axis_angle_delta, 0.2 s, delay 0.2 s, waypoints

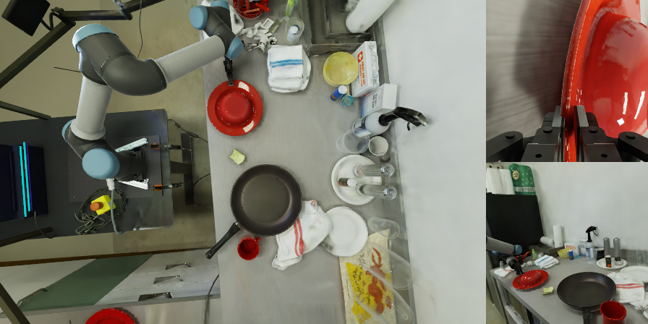R 526 351 35, 6 -87 -50, 3 -50 87, 7. Camera 555 -81 1046, 0 6 -100, 100 -7 0

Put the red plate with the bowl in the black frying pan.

position: 0.1 -0.3 2.7; rotation: -0.99 -0.06 -0.13 7.6; gripper: 0.0
